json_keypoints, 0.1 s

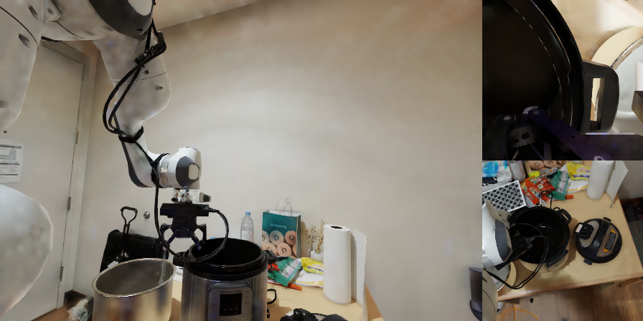R 494 103 218, -3 0 -100, -53 85 1, 83. Camera -31 -299 487, 92 38 8, 37 -93 4
{"arm": {"points": [498.1, 103.7, 338.0, 521.8, 59.7, 217.4, 467.1, 146.7, 218.8]}}

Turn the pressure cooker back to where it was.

{"arm": {"points": [495.2, 103.1, 333.4, 522.4, 59.0, 213.5, 467.6, 146.4, 213.3]}}
